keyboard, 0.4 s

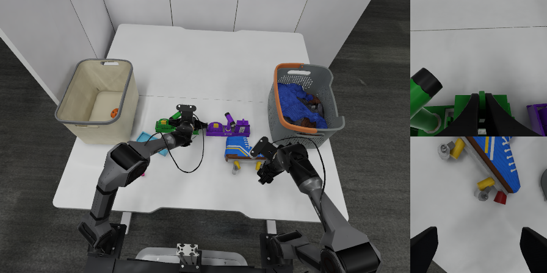R 251 767 333, 3 96 29, 65 -24 72, 82. L -46 877 605, 7 63 77, 100 1 -9, 5. Camera 973, 2 86 51, 100 -2 0

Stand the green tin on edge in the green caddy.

L> d2 r1 x5
